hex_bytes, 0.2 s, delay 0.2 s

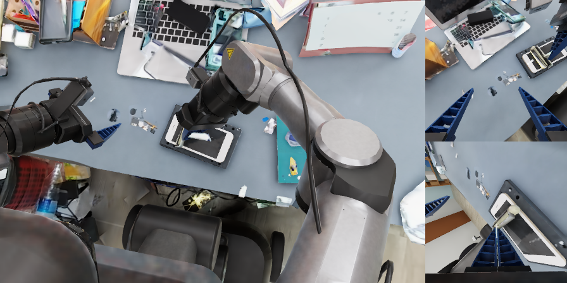R -166 807 108, -61 70 -36, 70 69 15, 2. L -358 765 169, 43 81 39, 67 0 -74, 100. Camera 863, -13 98 12, 99 13 0

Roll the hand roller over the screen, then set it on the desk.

8207E5815800800800FFF800800800800800800000
